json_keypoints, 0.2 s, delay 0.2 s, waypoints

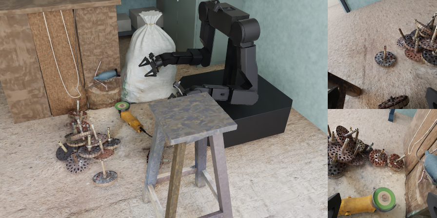R 560 -230 388, 94 -1 -35, 9 -96 28, 99. L 557 230 391, 94 1 -35, -10 -95 -29, 99. Base. Camera 1050 1488 1298, -29 -77 -56, -94 35 0
{"right": {"points": [447.7, -229.0, 430.3, 554.6, -172.9, 372.0, 565.9, -287.0, 405.0]}, "left": {"points": [445.0, 229.2, 432.7, 551.6, 173.4, 373.8, 563.3, 286.9, 408.1]}, "base": [0.0, 0.0, 0.000]}

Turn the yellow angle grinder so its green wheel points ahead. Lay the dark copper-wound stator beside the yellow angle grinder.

{"right": {"points": [447.7, -229.0, 430.3, 554.6, -173.0, 372.0, 565.8, -286.9, 404.9]}, "left": {"points": [445.0, 229.2, 432.8, 551.6, 173.4, 373.9, 563.4, 286.9, 408.1]}, "base": [19.5, 0.7, 0.013]}
